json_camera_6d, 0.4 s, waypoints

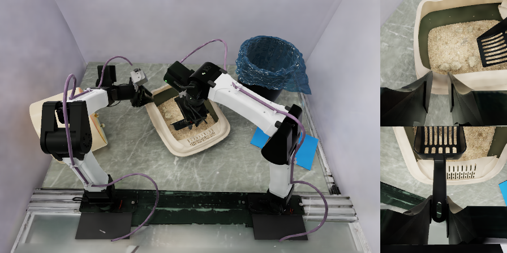R 9 -10 779, -13 30 94, 90 -37 24, 22. L -164 -125 923, 85 -14 51, 39 82 -42, 26. Camera 848, 2 -54 -84
{"right": {"position": [0.009, -0.010, 0.779], "rotation": [-0.420, -0.880, 0.223, 0.898, -0.366, 0.245], "gripper": 0.022}, "left": {"position": [-0.164, -0.125, 0.923], "rotation": [0.363, -0.558, -0.746, 0.388, 0.818, -0.423], "gripper": 0.026}}

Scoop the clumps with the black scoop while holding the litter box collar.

{"right": {"position": [0.006, -0.003, 0.791], "rotation": [-0.442, -0.840, 0.315, 0.893, -0.378, 0.246], "gripper": 0.000}, "left": {"position": [-0.169, -0.101, 0.938], "rotation": [0.382, -0.637, -0.670, 0.413, 0.766, -0.493], "gripper": 0.026}}
